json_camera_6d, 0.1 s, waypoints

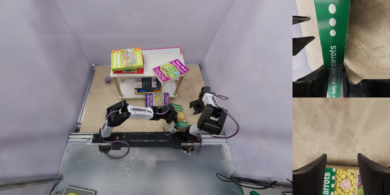R 382 106 972, 14 45 88, 29 83 -47, 53. L 224 132 921, 74 28 61, -65 53 55, 22. Camera 952, -1 -49 -87
{"right": {"position": [0.382, 0.106, 0.972], "rotation": [0.946, -0.323, 0.014, 0.292, 0.833, -0.470], "gripper": 0.053}, "left": {"position": [0.224, 0.132, 0.921], "rotation": [0.165, 0.801, -0.575, -0.650, 0.527, 0.548], "gripper": 0.022}}

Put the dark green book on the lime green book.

{"right": {"position": [0.381, 0.105, 0.972], "rotation": [0.949, -0.316, 0.016, 0.285, 0.832, -0.476], "gripper": 0.053}, "left": {"position": [0.226, 0.118, 0.909], "rotation": [0.165, 0.797, -0.580, -0.642, 0.534, 0.550], "gripper": 0.000}}
